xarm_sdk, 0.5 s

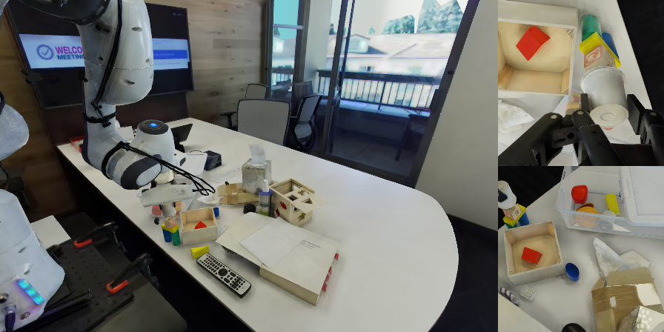R 393 70 169, 18 34 -92, -87 50 1, 41. Camera 35 -595 647, 70 58 -43, 64 -77 -1
arm.set_servo_cartesian([392.9, 69.6, 168.8, 179.2, 22.7, -120.4])
arm.set_gripper_position(393)

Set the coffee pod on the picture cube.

arm.set_servo_cartesian([391.4, 72.4, 150.0, 179.9, 22.9, -118.1])
arm.set_gripper_position(3)
